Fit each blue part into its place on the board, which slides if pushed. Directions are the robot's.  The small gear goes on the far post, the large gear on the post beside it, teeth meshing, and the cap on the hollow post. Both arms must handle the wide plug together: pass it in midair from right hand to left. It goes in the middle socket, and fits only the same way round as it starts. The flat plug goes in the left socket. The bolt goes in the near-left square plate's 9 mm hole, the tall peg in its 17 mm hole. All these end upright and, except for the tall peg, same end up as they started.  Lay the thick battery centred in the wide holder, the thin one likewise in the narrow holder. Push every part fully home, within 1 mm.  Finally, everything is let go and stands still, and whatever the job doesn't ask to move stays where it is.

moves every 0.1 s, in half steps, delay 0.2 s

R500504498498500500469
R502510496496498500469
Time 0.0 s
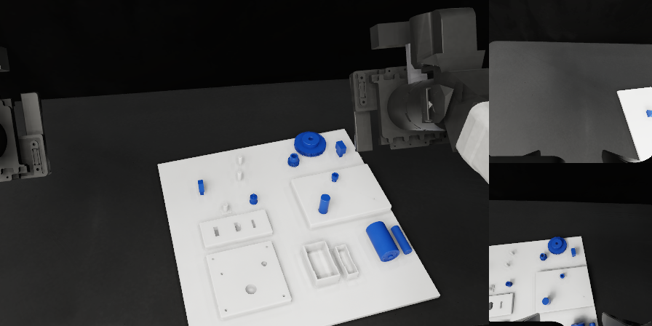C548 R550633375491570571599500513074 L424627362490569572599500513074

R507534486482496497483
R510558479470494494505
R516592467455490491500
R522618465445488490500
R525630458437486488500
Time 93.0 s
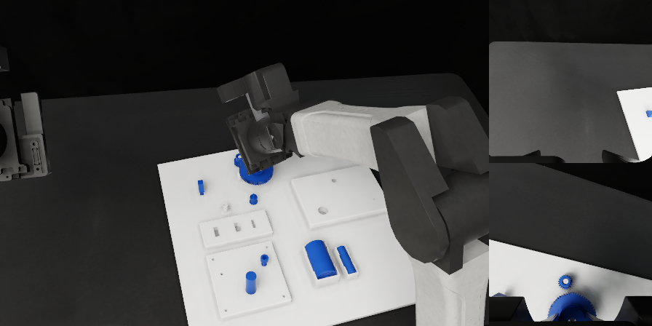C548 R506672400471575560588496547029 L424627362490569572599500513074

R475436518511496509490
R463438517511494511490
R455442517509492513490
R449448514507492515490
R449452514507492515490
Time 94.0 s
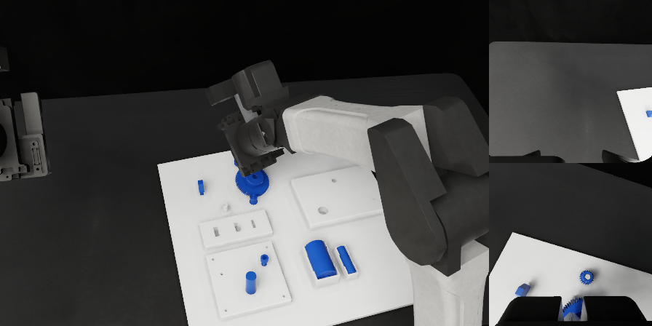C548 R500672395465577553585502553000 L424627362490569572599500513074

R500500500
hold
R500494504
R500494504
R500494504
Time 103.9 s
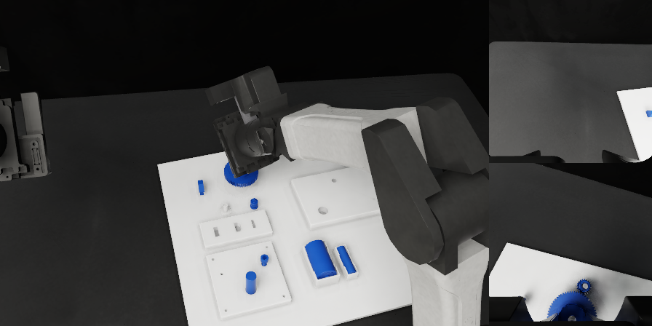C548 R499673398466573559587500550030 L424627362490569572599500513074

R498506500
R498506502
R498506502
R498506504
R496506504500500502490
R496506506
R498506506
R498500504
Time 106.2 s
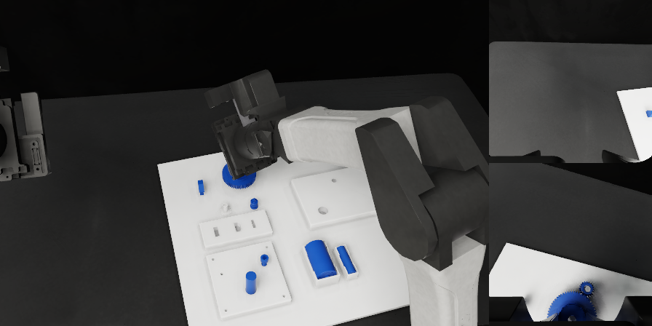C548 R498675399465573559586501550030 L424627362490569572599500513074

R504516500
R504516500
R502516500
R502512498
R502508498
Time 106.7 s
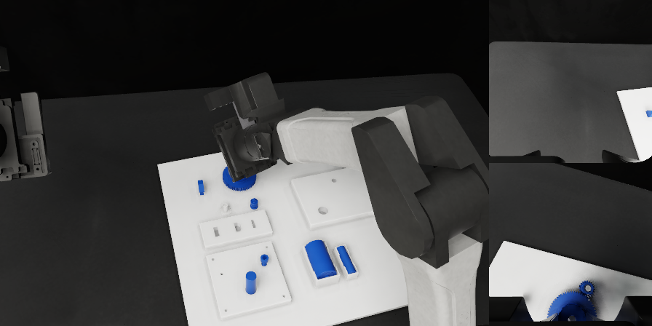C548 R498677399465574558587501550030 L424627362490569572599500513074

R504506498
R504506498
R504506498
R502506498
R502506498
R502506498
R502506498
R502506498
R502506498
R502506498
R500506498
R500506498498500498514
R502506498498500498512
R502506498498500498511
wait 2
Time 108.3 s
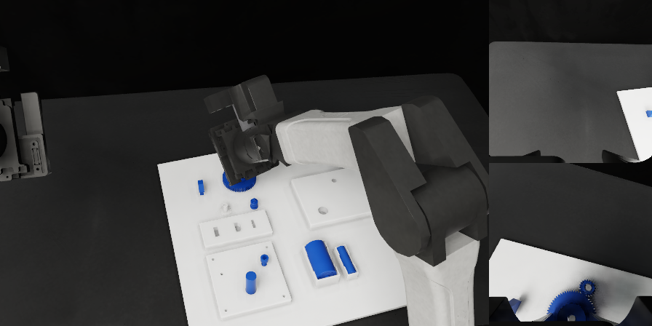C548 R499678399466574558587501550041 L424627362490569572599500513074

hold
hold
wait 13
R498488500
R500480500
R500454500
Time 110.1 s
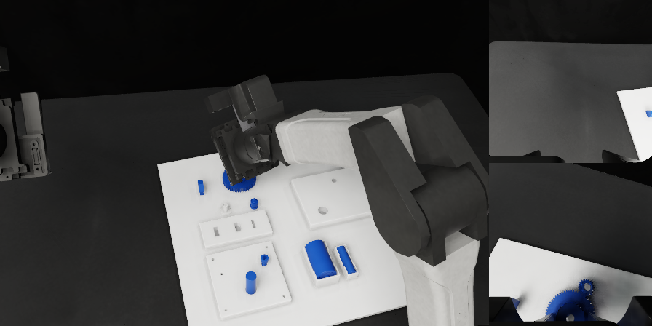C548 R499678399467575557587500550040 L424627362490569572599500513074

R500426502
R501406510510502505500
R502384524519504509500
R521384542533508514500
R545390551543510519500
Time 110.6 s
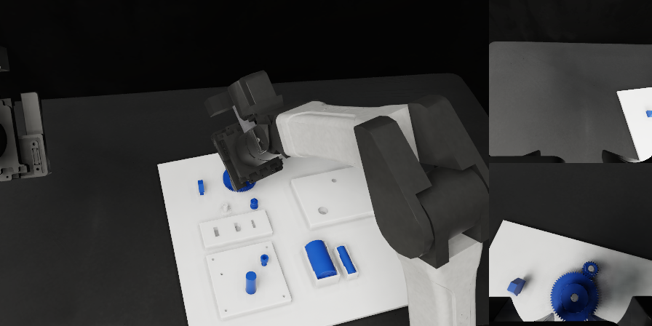C548 R501676393469582548586502551040 L424627362490569572599500513074

R595416553551516520500
R636452538549520515500
R660474531549522513487
R666476530553522516487
R656468527551518516500
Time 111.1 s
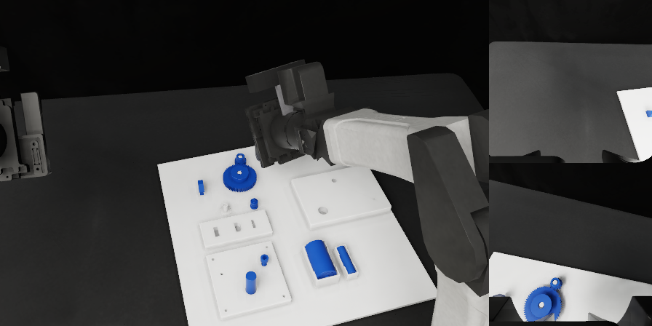C548 R518666402465559573591502542031 L424627362490569572599500513074

R643466520547516513500
R607478516539510511500
R579492512533506508500
R544520505520502503500
R524550498506502502500
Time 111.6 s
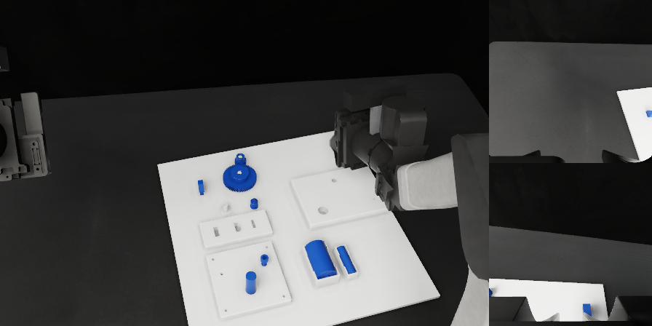C548 R546663409470528591595501531027 L424627362490569572599500513074

R510544497
R510522503
R514500507508506499500
R516490507508506499500
R516490505508506499500
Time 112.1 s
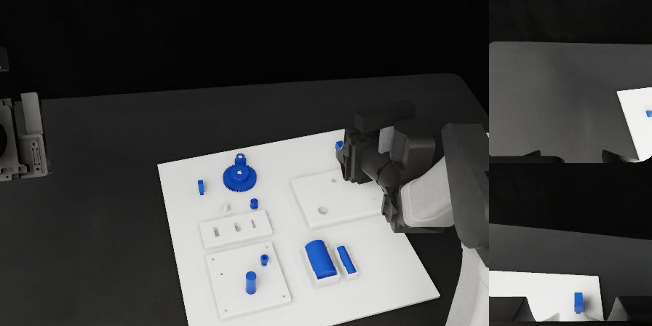C548 R547673408468529590594502533027 L424627362490569572599500513074

R516490505508506499500
R516490505506506498500
R516490505506508498500
R514492505504506498500
R512494503504506498500
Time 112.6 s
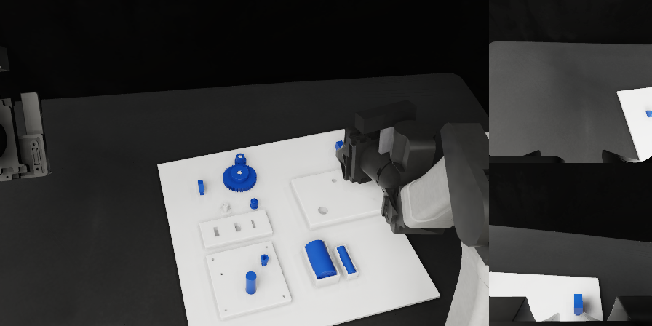C548 R547672408468527591594502533027 L424627362490569572599500513074

R510496503
R506498502
R504498502
hold
hold
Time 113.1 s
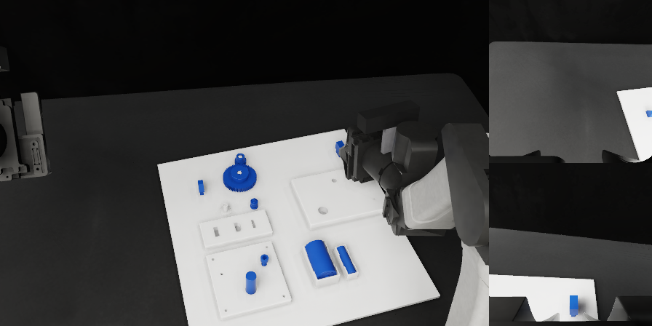C548 R548672409470526592595501531027 L424627362490569572599500513074

hold
R498498506
R495500510
R492506522
R488508533
R485508537
R487500539508500501500
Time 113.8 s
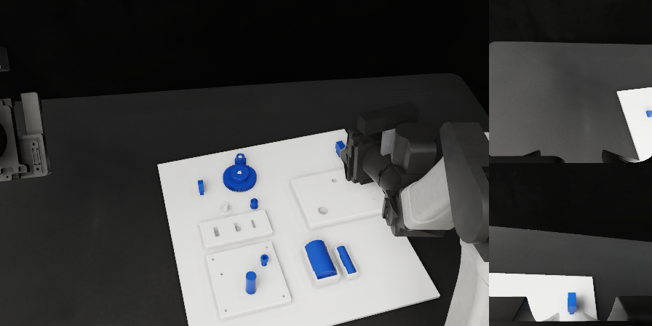C548 R549675409471528591595501530027 L424627362490569572599500513074

R486498531508498501500
R484504523
R485498519
R485494517
R485494517
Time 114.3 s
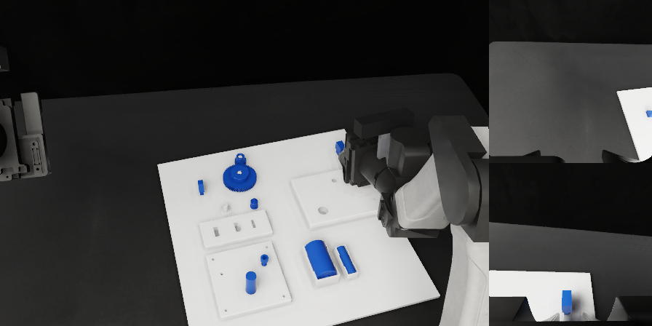C548 R549678412472527592596500529027 L424627362490569572599500513074

R485494515
R485494515
R485494515
R485494515
R485494515
R485494511
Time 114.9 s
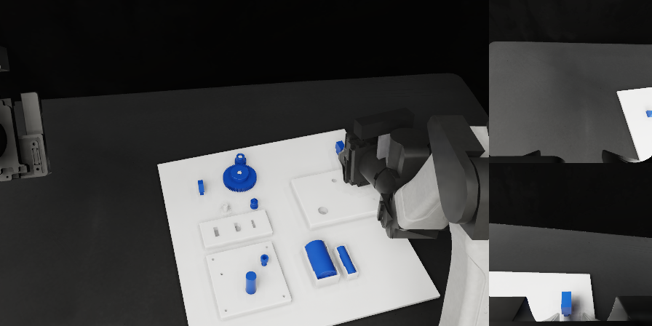C548 R549678412472526592596500529027 L424627362490569572599500513074

R489492507
R496494504
R500496502
hold
hold
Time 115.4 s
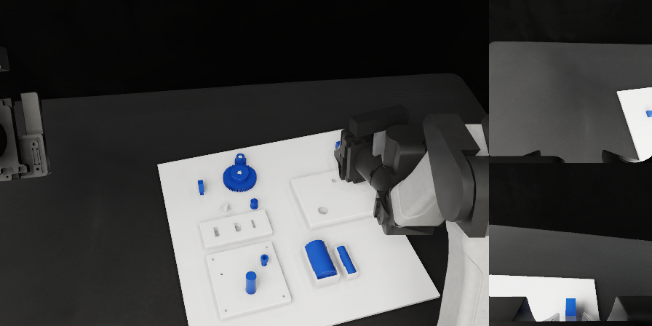C548 R548678414471526592595500530027 L424627362490569572599500513074

hold
R500498500500500500473
R500498500500500500473
R500496500500500500488
R500496500500500500491
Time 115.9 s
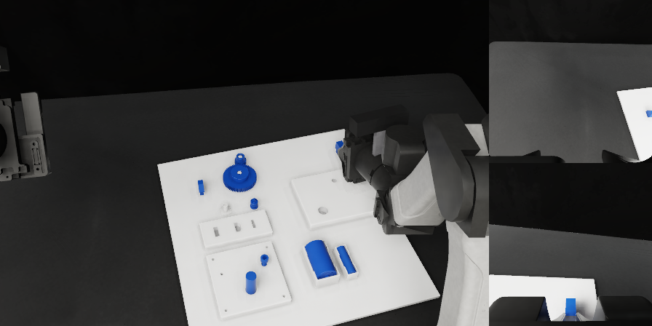C548 R548678414471526592595500530011 L424627362490569572599500513074

R500496500500500500491
R500496500500500500491
hold
hold
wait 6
R500490500 L502500500500500500460
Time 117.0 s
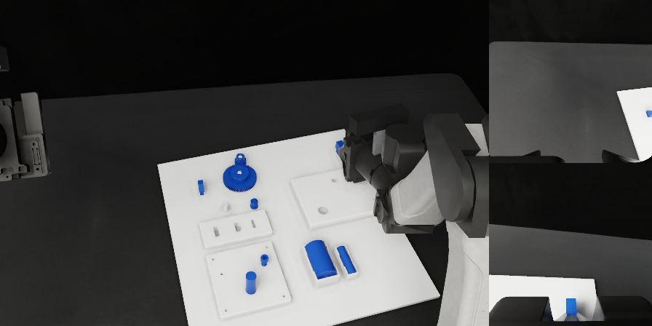C548 R547678414471526592595500530009 L424627362490569572599500513074

R500484500 L506502500500500500460
R500460500 L520504499498498500469
R500434502 L534508498494496500490
R496414500510500501491 L558514498490492497507
R494404500514500501491 L572520499488488497500
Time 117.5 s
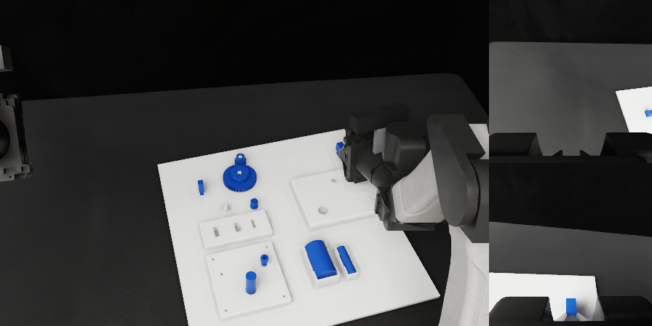C548 R547677412471530591595501530009 L426627362491569572599500512025

R479430479512500503491 L598522505486484495500
R467458458510498503491 L614520506484478495500
R450490418506498504491 L636518510484472495500
R440516387 L647520512486468495500
R429524363500500504491 L657522515486464493500
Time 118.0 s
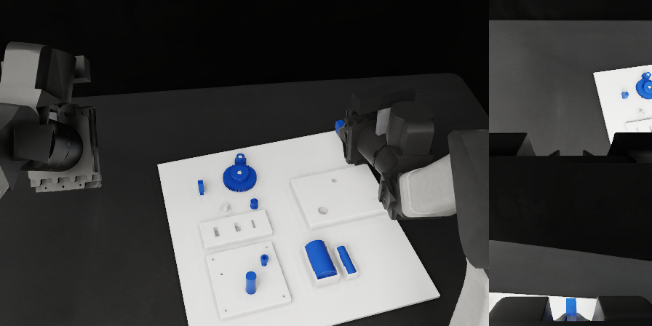C548 R542661407469521593595499532009 L451634360492580560599501512027

R424516354506500504491 L663524517487462491500
R428516353506504506491 L661524519489462489500
R434520353504506506491 L661524519491464489500
R449520370502510506491 L647522516491468489500
R462516385504514504491 L637522518493472487500
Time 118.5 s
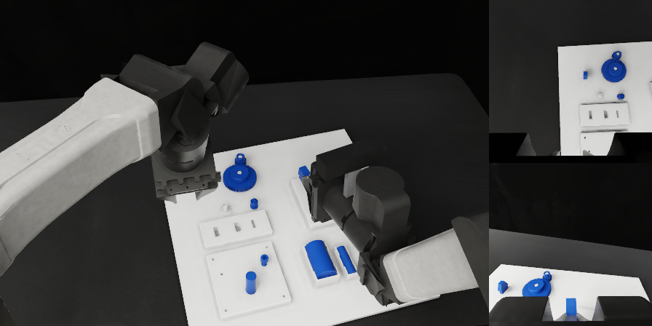C548 R521662377460516590591500541009 L485641359485589543597505524027

R482514415502516504491 L613526512495476488500
R499516436502518502491 L598530505495480490500
R516516465500520500491 L573534493495484492500
R519518479498516498491 L559538488497488492500
R525514492498514498491 L537536485496492494500
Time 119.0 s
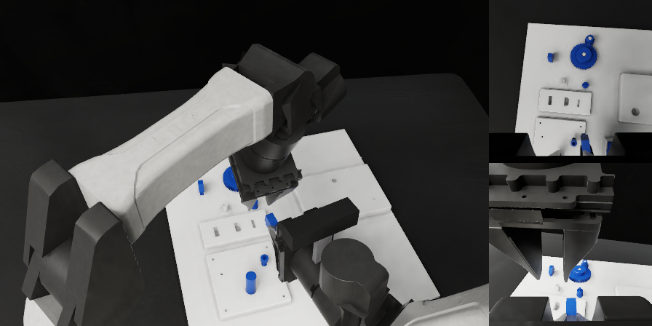C548 R510662359458512590591501542009 L506646360483591536594504534027

R521516493498510498491 L527534486498494496500
R519518493496506498491 L515534487
R515520491496504498491 L507530484
R513520491 L507518490
R513522491 L505514492
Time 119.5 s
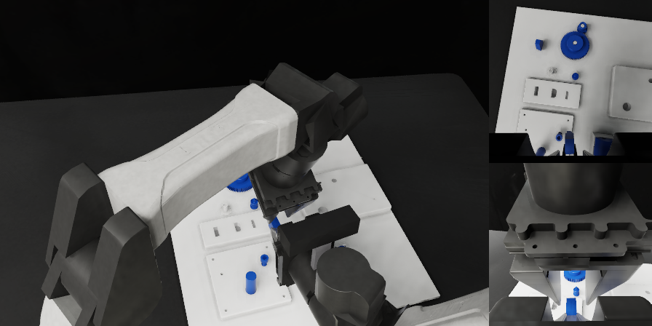C548 R512661358463511592593501537009 L511651358484592536593502537027

R508516495 L505512492
R504512496 L505512492
R502508498 L505510492
R502506498 L502508494
L502506496
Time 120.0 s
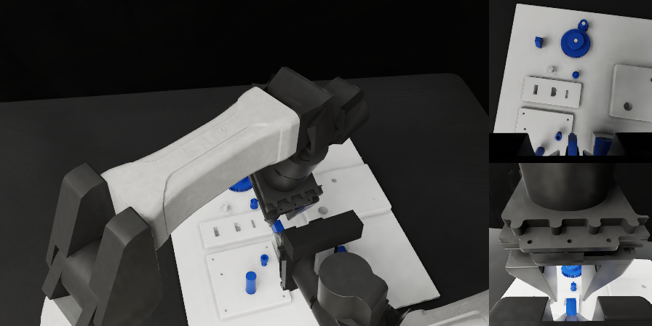C548 R513663357465512593594501535009 L512652358483592535592502538027

L502504498
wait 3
L500502500
L500504502
L500508504502502500500
L500512506
L494518504502504502500
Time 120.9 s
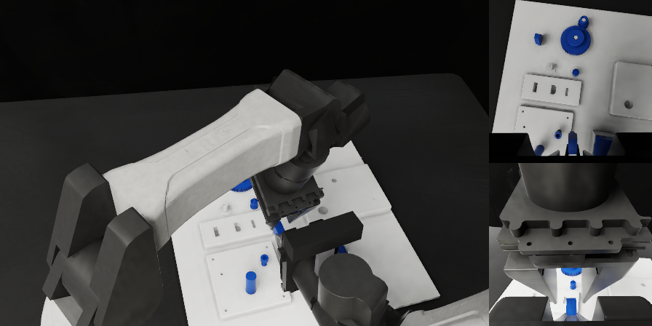C548 R513664357465512593594501535009 L512653358484592535592502538027

L491518507
L489516507
L487510509
L489504509
L487500507
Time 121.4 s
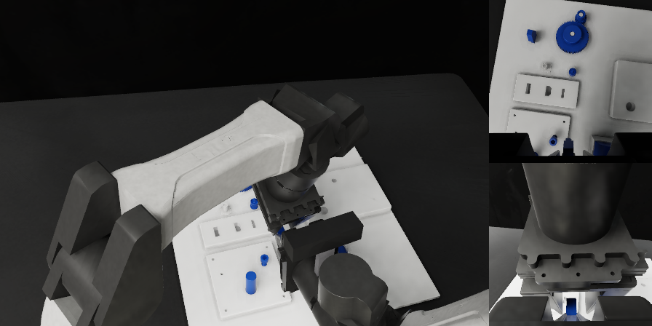C548 R513664357465512593594501535009 L513659358484592535593501537027

L489494507
L488494505
L490490505
L490490505
L489490507
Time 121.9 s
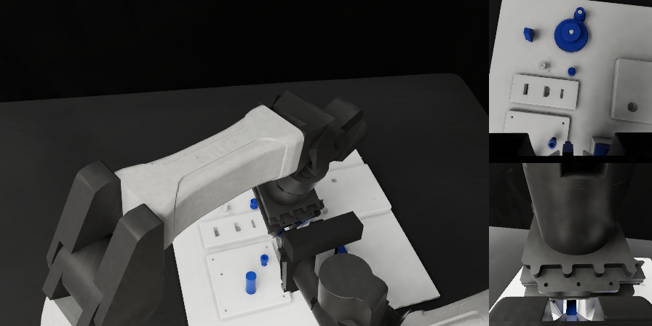C548 R513664357465513593594501535009 L513660358484592535593502537027

L489490507
L490490505
L492488505
L494486506
L496486504
L498486504
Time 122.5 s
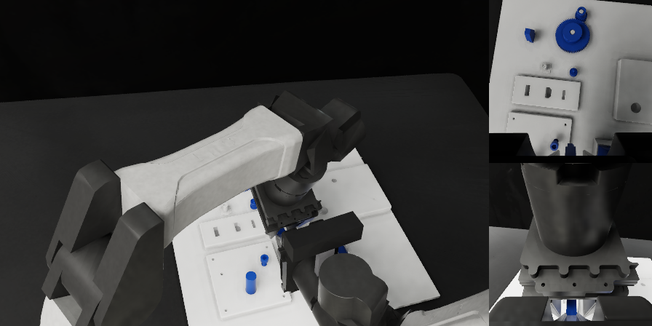C548 R513664357465513593594501535009 L512661359483592535593503536027

L500488502
L500494502
hold
hold
hold
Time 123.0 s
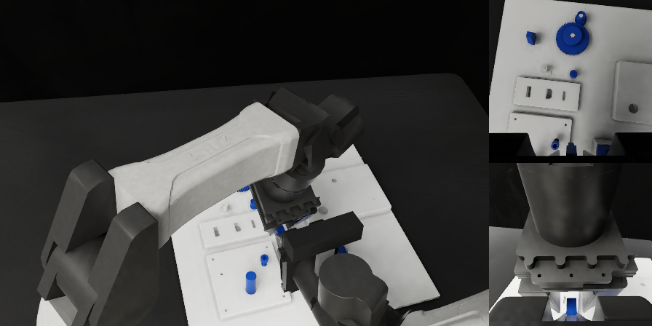C548 R513664357465512593594501535009 L512659359484592536593502536027

L500500502502500502473
L500500502500500502473
L500500500500500500487
L502500500500500500491
L502500500500500500491
L502500500500500500491
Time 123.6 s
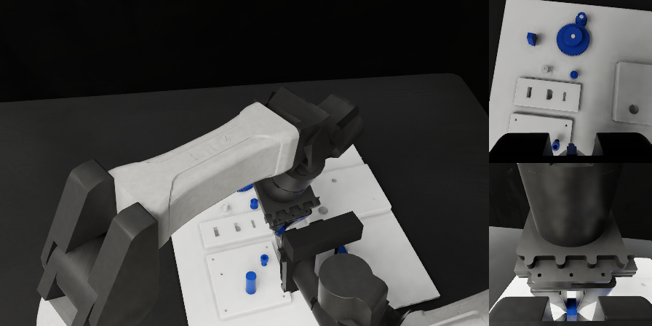C548 R513664357465512593593501536009 L512659359484592536593502536010

hold
hold
hold
hold
R500500500500500500515
R500500500500500500515
R500500500500500500514
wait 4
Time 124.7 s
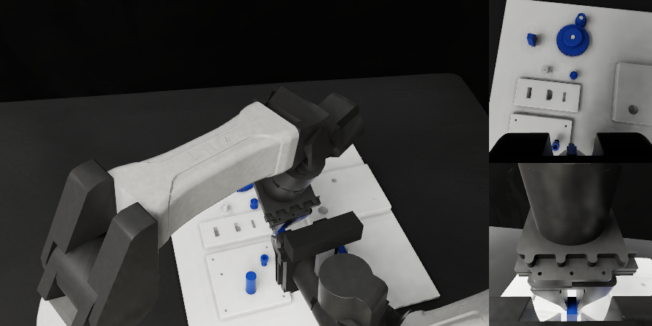C548 R513664357465512593593501536023 L512659359484592536593502536010

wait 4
R502500494
R505500486
R512500467
R519500451
R532496468498498498500
R541488491498496498500
R553480522492480495500 L496504502
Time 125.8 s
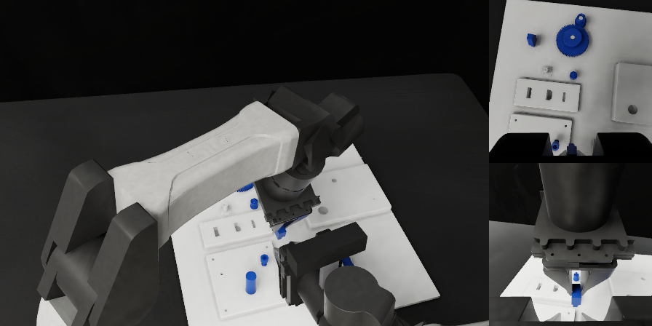C548 R515664350462516591592499539023 L512659359484592537593502536010

R559482540487464487500 L494504506496500500491
R560460558485440483500 L479508515490504499491
R545430571487416483500 L464514526482508499491
R549420580485398481500 L445524538474512500491
R562428583483390479500 L437530544466518500491
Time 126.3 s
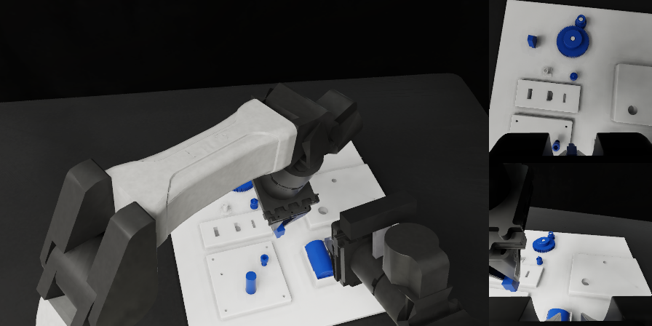C548 R538665361462535586591498541023 L510658361485593535594502535010

R562416587501390482500 L443536538464520499491
R563408599523398484500 L452534533466522496491
R561422599535418482500 L473530520474520494491
R562446595539436481500 L485526511480518495491
R545468567535456482500 L498528500486514495491
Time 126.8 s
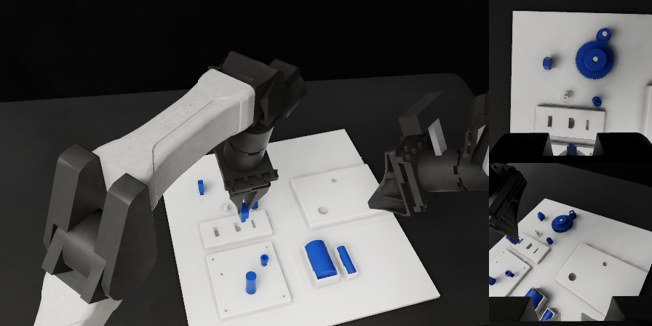C548 R552657370430559540560518578023 L497661370485597520595509530010

R533480550531472486500 L504532496490508495491
R522488532523484490500 L502540496492504497491
R515492521514492495500 L498550494492502499491
R511494515508496497500 L493552487490502501491
R511496513 L493548487490502501491
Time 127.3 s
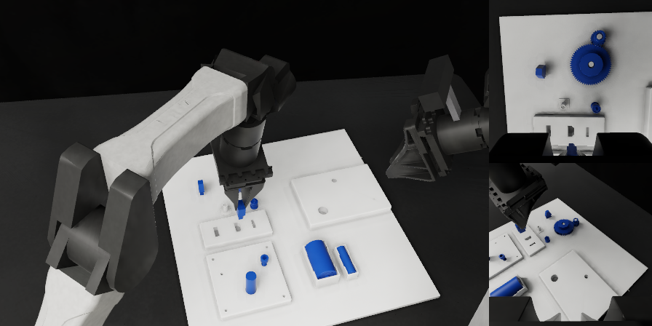C548 R558652379425559531540502591023 L497664373489598518597507524010

R511496513 L493536487492502501491
R511496513 L495528490492502499491
R509496509 L493522487492502501491
R504498504 L495520490492500499491
L493520489492500499491
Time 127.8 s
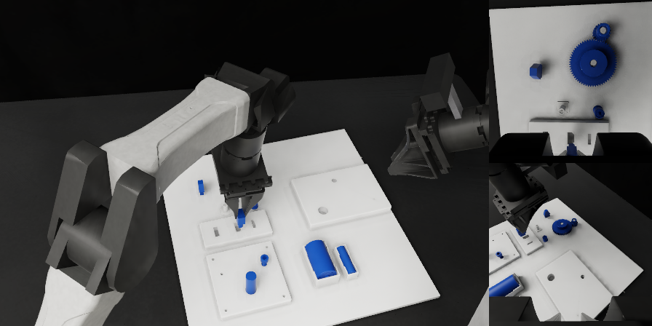C548 R559652381426559532540501592023 L497668373488598517597508523010

L493520489492500499491
L495516492
L496508498
L498504500
L498504500
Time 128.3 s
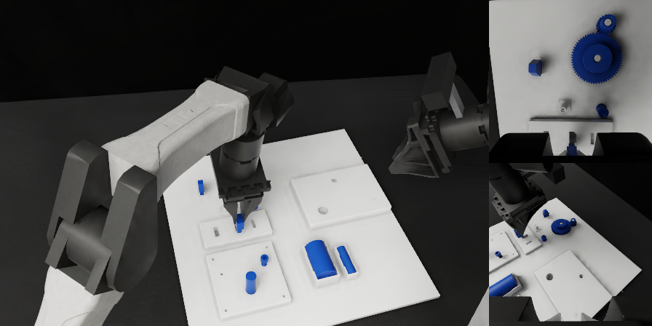C548 R560652381426559532540500592023 L497670371488598514597508523010

L500504498
L500504498
hold
hold
hold
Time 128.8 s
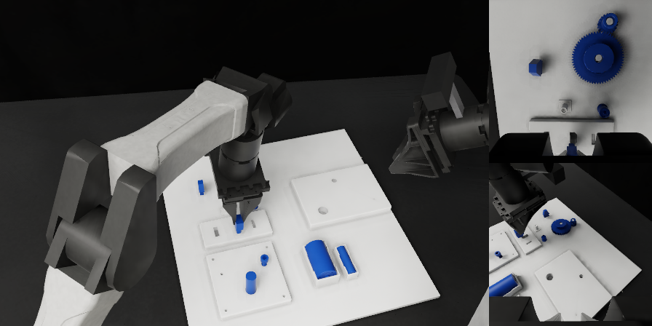C548 R560652381426559532540500592023 L496670371489598513597508523010

hold
L500506500502500502491
L500512500502500504491
L500512498
L502510500
L502512500500500504491
L502514498
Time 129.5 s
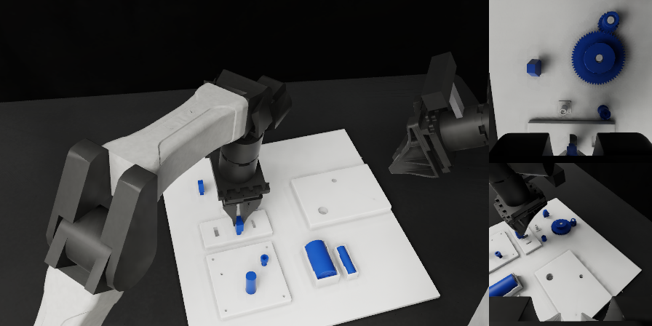C548 R560652381426559532540500592023 L496672371489598513597508523010

L502512498
L502510498
L500510498
L500510500
L500510498
L500510500
L498510500
L498510500
L498510500
L498510500
L498510500
L498510500
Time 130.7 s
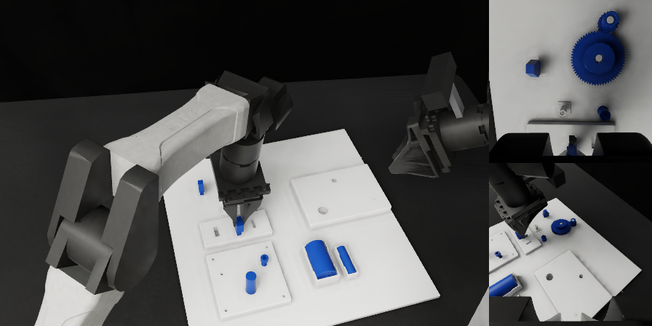C548 R560652381426559532540500592023 L497672371488598514597509523010

L498508500
L500510502
L504512502
L506512504500500500491
L510512507
L511512509502500498491
L513512511504500496491
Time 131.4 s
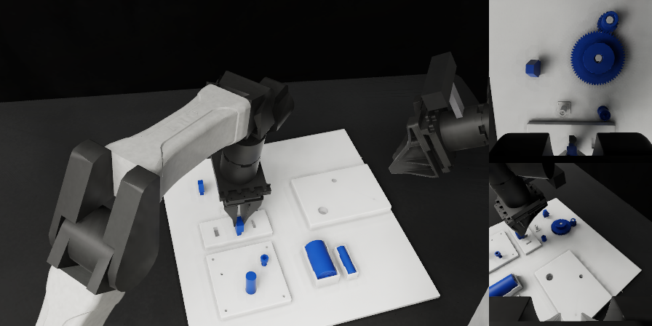C548 R560652381426559532540500592023 L497672371487598514597509523010

L511512511
L511512513
L511512513
L511512515504500496491
L509512517504500494491
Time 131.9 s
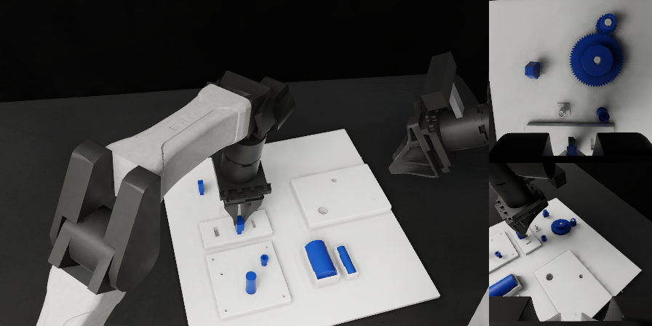C548 R560652381426559532540500592023 L497672372487598515597509522010

L507512515
L505512512
L503512512
L501512510
L499514510498498496491
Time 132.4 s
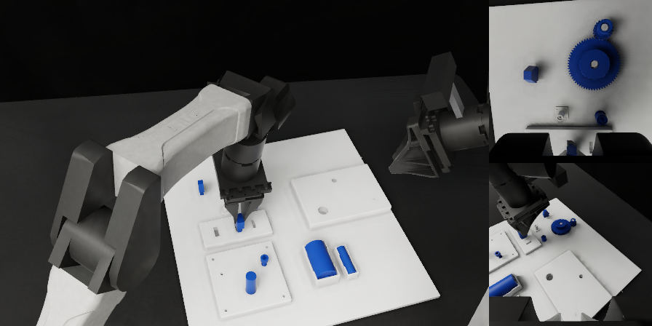C548 R560652381426559532540500592023 L497672373487598517597509521010

L500516504
L500516500496496498491
L500516500
L500516502
L500516502
L500516502
L500516502
L500516502
L500516502
L500516502
L500516502
L500516502
L500516502
L500516502
L500516502
L500514504
L500514506498498496491
L499512510
L499510510
L499510514500498494491
L499508516502498494491
L499508514500498494491
L499508512
L502502506500498494491
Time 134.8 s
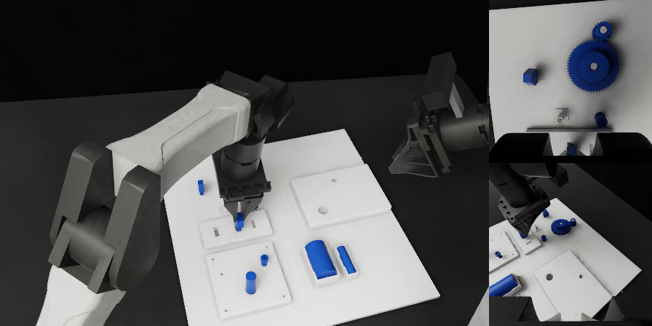C548 R560652381426559532540500592023 L497673374487598517597509521010

L504498504500498494491
L504498504
L504498504
L504498504
L504498504
L504498504
L504498504
L504498504
L502498504
L504498504
L502498502
L504498504
L502498502
L504498502
L502498500502498494491
L502498498505498492491
L500500496507498490491
L500500494507496490491
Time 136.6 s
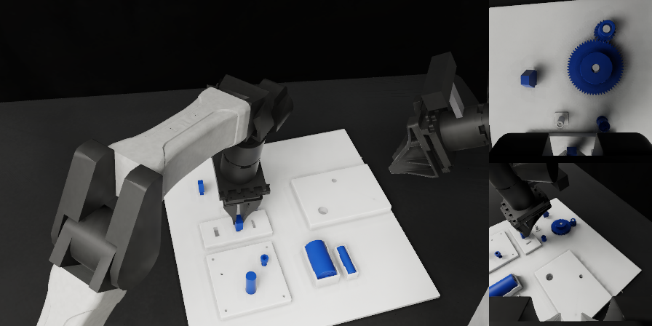C548 R560652381426559532540500592023 L496674374488598518597508521010

L499500492507496492491
L499502490505496492491
L499502490502498494491
L501502492
L501504492
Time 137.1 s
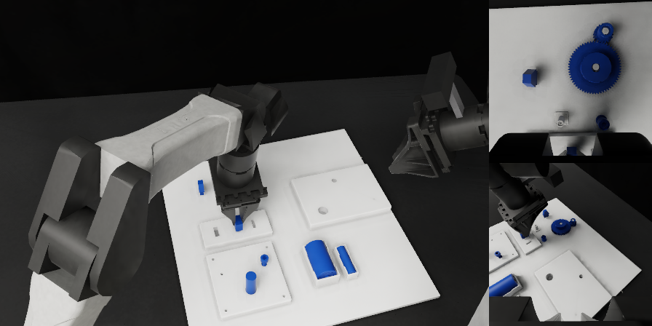C548 R560652381426559532540500592023 L496674374492597524598503522010

L500504494
L501504492
L501504492
L501504492
L501504492
L501504492
L501504492
L501504492
L501504492
L501504492
L501504492
L500504494
L501504492
L500504494
L501504492496498498514
L501504492496498498512
L500504494496498498511
L501496492
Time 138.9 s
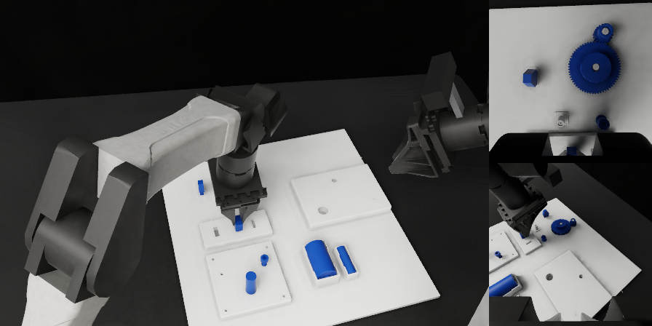C548 R560652381426559532540500592023 L496675374492597524597503522018

L499496492
L499496492
L498496494
L498496494
L498496494
L498496496
L500496496
L500496496
L500496496
L500496496
L500496496
L500496496
L500496498
L500496498
L500496498
L500496500
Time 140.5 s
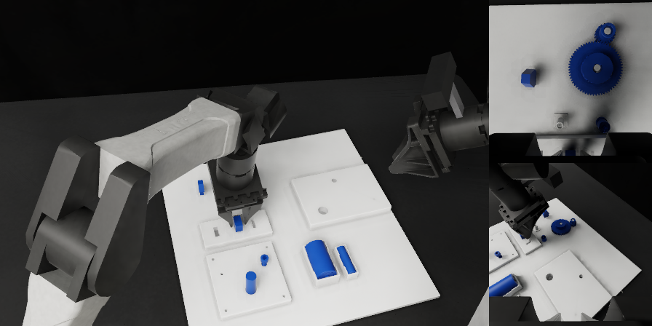C548 R560652381426559532540500592023 L496676374492597524597502523021

L502496500
L502496500
L502488500
L502482500
L502456500
L504432506
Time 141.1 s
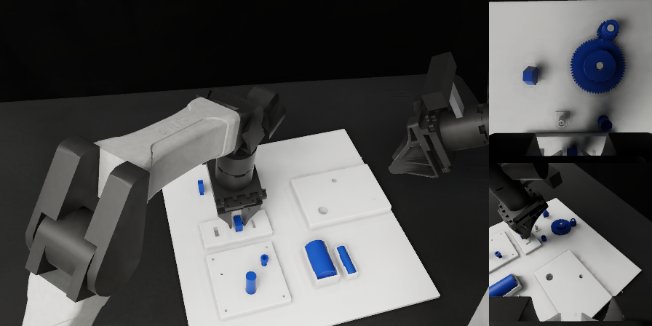C548 R560652381426559532540500592023 L496676372492597521597503524021

L507412517510502497500
L508404527516504497500
L515422543524518496500
L524440558531532492500
L531456568535558490507
